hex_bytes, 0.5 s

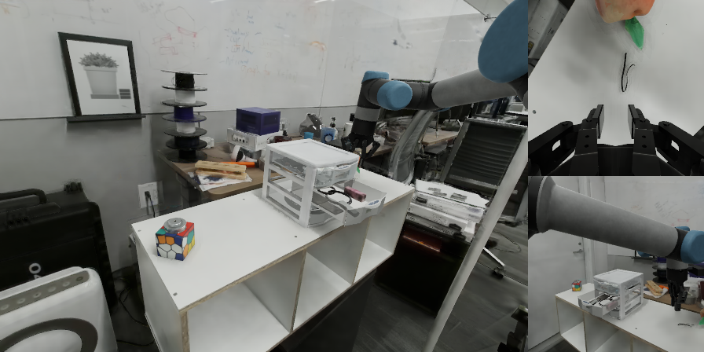R 351 288 877, -1 100 3, 97 2 -25, 28. Camera 375, 3 39 92, 100 -7 0

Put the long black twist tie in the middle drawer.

91784C8D07E67EB897AB4
